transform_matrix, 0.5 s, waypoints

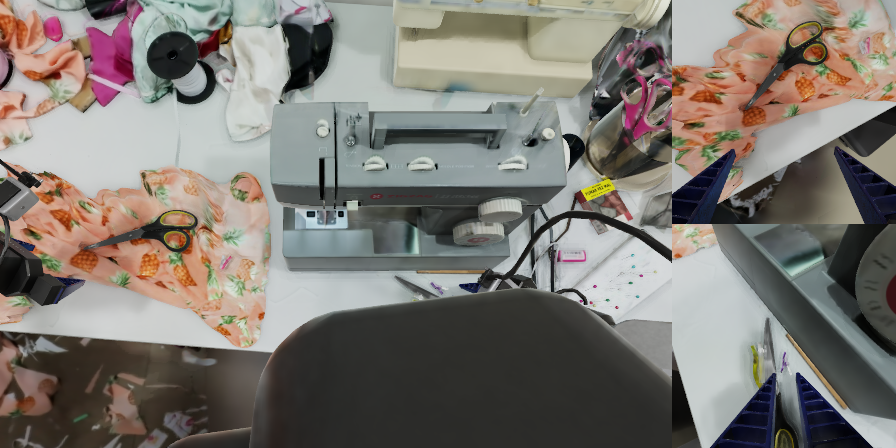R 202 -203 64, 48 54 -69, 75 -67 0, 22. L 315 410 161, 15 -24 -96, -63 -77 9, 102. Camera 136 15 850, 26 -3 -97, -13 -99 0
right matrix: 0.459 0.745 0.483 0.202 0.512 -0.667 0.542 -0.203 0.726 -0.001 -0.688 0.064; gripper: 0.022
left matrix: 0.761 -0.630 0.155 0.315 -0.591 -0.771 -0.236 0.410 0.268 0.088 -0.959 0.161; gripper: 0.102

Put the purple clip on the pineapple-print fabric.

right matrix: 0.443 0.770 0.460 0.219 0.531 -0.638 0.558 -0.188 0.723 -0.003 -0.691 0.018; gripper: 0.021
left matrix: 0.760 -0.630 0.156 0.315 -0.591 -0.771 -0.236 0.410 0.269 0.087 -0.959 0.161; gripper: 0.103
